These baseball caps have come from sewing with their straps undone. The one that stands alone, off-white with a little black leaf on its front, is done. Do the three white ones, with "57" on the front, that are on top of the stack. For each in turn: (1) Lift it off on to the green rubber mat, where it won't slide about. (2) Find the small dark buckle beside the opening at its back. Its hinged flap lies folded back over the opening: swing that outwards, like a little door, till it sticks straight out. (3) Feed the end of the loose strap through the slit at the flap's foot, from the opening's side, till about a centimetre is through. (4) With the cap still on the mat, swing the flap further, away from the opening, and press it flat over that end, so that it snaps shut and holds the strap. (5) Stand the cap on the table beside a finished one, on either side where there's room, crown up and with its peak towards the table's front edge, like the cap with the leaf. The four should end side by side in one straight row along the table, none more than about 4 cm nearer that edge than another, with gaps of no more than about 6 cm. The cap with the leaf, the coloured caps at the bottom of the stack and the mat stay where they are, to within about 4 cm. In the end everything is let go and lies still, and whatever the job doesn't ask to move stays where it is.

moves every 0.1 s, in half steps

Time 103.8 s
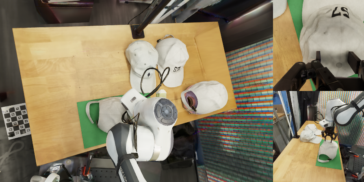C567 R561690252503600500496500400050e548558154

R491414497499500508500
R487440494500500506500
R484468492
R484484492
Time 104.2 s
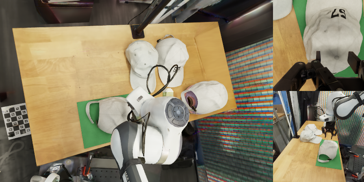C567 R561682252502600502496502400050e546558148

R484488490
R486490491
R487488494
R492488497
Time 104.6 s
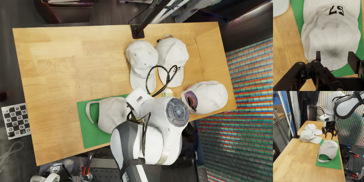C567 R560682251500600500496500400050e546558148

R496490501
R499494502
hold
hold
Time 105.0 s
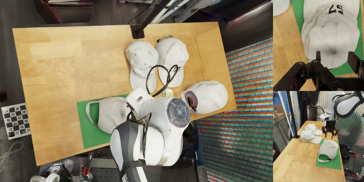C567 R560680251500600500496500400050e546558147

hold
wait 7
R470510500498500499460
R443518499498500499460
R420524498500500500460
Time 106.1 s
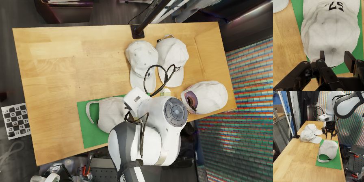C567 R558681251499600500497500400038e546558147

R406528497500502500462
R401530498503504499471
R410532498503504499480
R411538499503506497489
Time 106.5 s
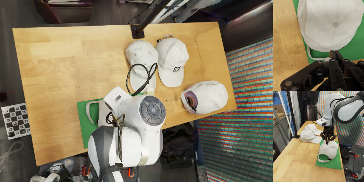C567 R542684251499600498498498400001e545558149

R414544498503506497500
R429542499504506499500
R446544498503512492500
R460546499499522485500
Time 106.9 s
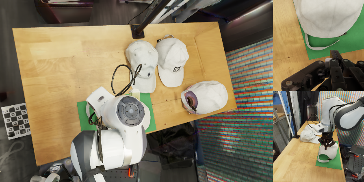C567 R531689250500600498495498400000e544559153

R475544500498532476500
R479540505495538471500
R483536511495542471500
R489534513493544470500
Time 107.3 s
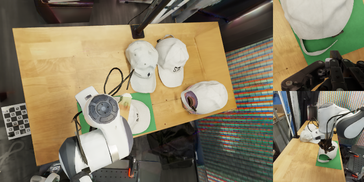C567 R528694248511599494480497402000e545559158

R494534513492546470500
R495536513492546470500
R495538513492546470500
R494540513492546468500
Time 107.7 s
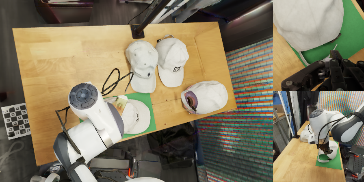C567 R529699248526595484456497410000e548563171

R490540511492546468500
R490542511492546468500
R493542514492546468500
R497544516493546466500
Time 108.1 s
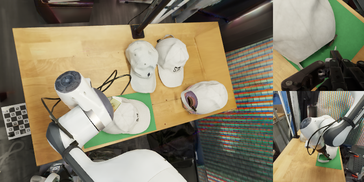C567 R528703247534589471436500423000e550568184

R499542516492542468500
R497540516493536470500
R497534516497532473500
R497530516498528474500
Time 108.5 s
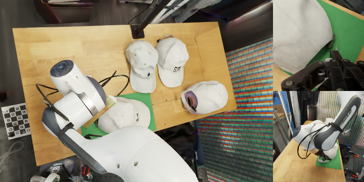C567 R528708247538583460424504435000e550575194

R499526515500526475500
R499524515500524477500
R499520515499520478500
R497516514501514484500
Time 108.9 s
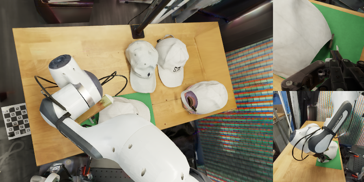C567 R529711247541578452417510445000e549581200

R495510513502508488500
R496506511503504491500
R497502509505502493500
R499500508505502493500
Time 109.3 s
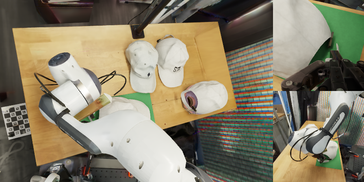C567 R528712248541577451416511447000e549583202

R499500508505500493500
R500500506505500493500
R501502504
hold
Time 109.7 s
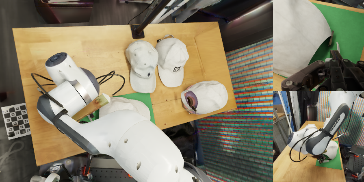C567 R528712249543577452416514448000e548583202

hold
hold
hold
hold
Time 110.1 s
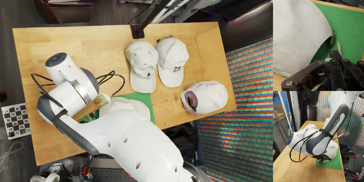C567 R528712249543577452416515448000e548583203

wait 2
R504510495
R509522493
R515534488
R520542486
R515536488
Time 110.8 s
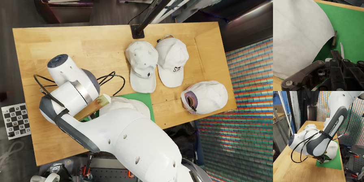C567 R530715248544576452416515447000e548584204

R508524490
R501514490501484503500
R497508490499470502500
R494506485497460503500
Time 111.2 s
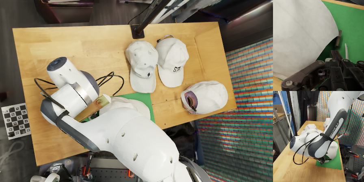C567 R532718248547575453419516444000e548586205

R489506482496458505500
R497504478498468506520
R507500475498480506520
R516496472500490506517
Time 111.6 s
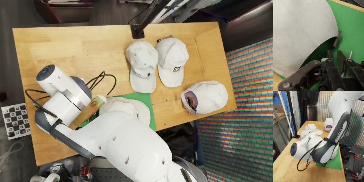C567 R531719246554573459429514431015e545585204

R518494472502494507508
R516492478502494505500
R513490481502494505500
R509490486502494505500
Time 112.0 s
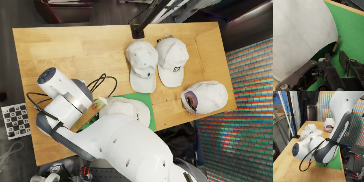C567 R532719244555573459429514431020e546584204

R506492487502496507500
R506492489502496507480
R506494489502496507480
R506492489502496505484
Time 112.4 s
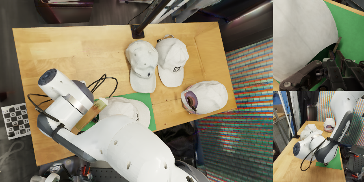C567 R533719244554574460430514430006e546583202

R505494491501498504493
R503496492
R499498496
R496502499
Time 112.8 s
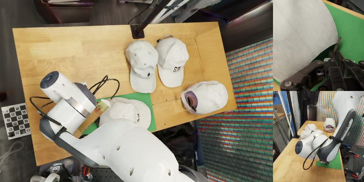C567 R534718243554575461431513429004e547581200

R496502501
R496502501
R496502501
R496502501
R494504500500486506496
R492504499502472511496
R492504497501458509496
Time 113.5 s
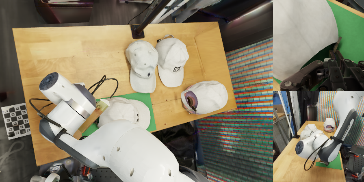C567 R532719243553576463433511426004e547581200

R499498496501450504496
R500496494501446503496
R502496494499444502496
R502496494499444502496
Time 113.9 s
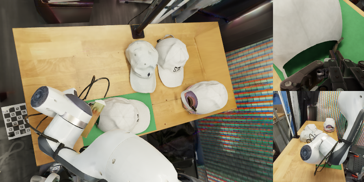C567 R531719242558578478456508411004e546577196

R504496495499442502496
R506496494497442501496
R506496494498442499496
R508496494498442499497
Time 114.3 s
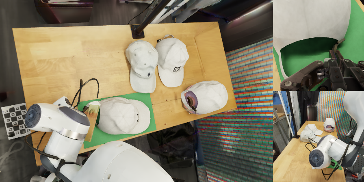C567 R530719241561579493482505402003e545574192

R508496496498442499497
R510494497498444499497
R510494497497444501497
R511494498497444501497
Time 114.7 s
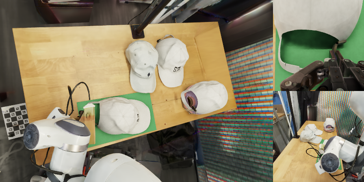C567 R530719240560580505505503400003e544571188

R511494498497444501497
R513494498497444501497
R513494498496444501497
R515492501496444501497
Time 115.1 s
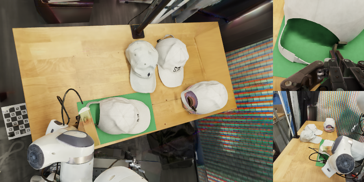C567 R529719238555581521536500407003e544568182

R515494501495444502497
R514492503497460501497
R513492505499476502497
R512492508500490500497
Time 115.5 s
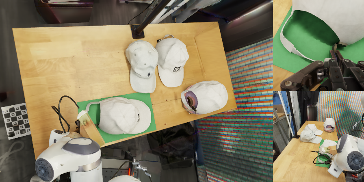C567 R530719237550582528552498415003e545566178

R507494511502494501497
R504494512
R502494511
R502494511
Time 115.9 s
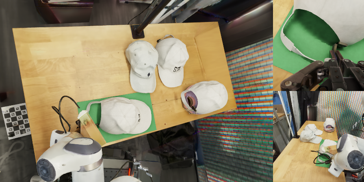C567 R531719237549582529554498416003e545565177

R501494509
R500496506
hold
hold
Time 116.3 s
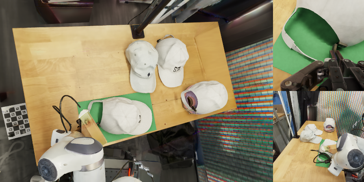C567 R532718239549582530554499416003e545565177

hold
hold
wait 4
R498500499500500500514
R498500499500500500508
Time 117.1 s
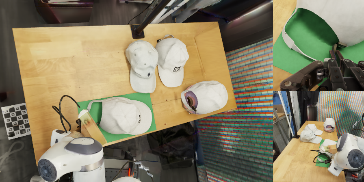C567 R531718239549582530555499416008e545565177

R498500499500500500507
R500502500
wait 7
R502480501
R502460501
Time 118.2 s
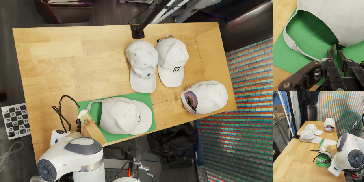C567 R531718239549582531555499416011e545565176

R501454504500512500500
R501456504500524500500
R498468506503536499522
R495480509501544498522
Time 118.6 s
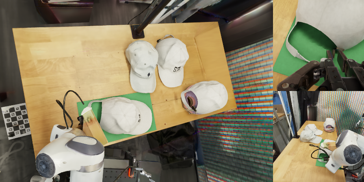C567 R532713240551582527546500411014e544563172

R490490509501550498519
R486498510501554498510
R482508509500556500500
R480514508498558499500
